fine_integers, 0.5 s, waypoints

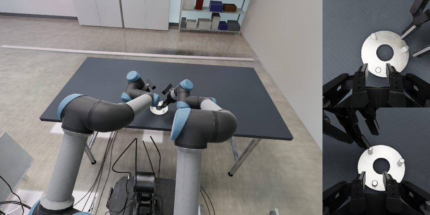R 794 11 85, 23 48 -85, 90 -44 0, 34. L 824 102 88, 25 -36 -90, -83 -56 0, 34. Camera -82 -15 947, 70 3 -71, 8 -100 3
79441,1133,8505,-23410,-14659,-6714,3358,82396,10209,8811,25415,-13453,5879,3398

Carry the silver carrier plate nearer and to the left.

79054,856,3331,-23799,-14320,-6762,3355,82299,9810,3461,25129,-13862,5822,3393
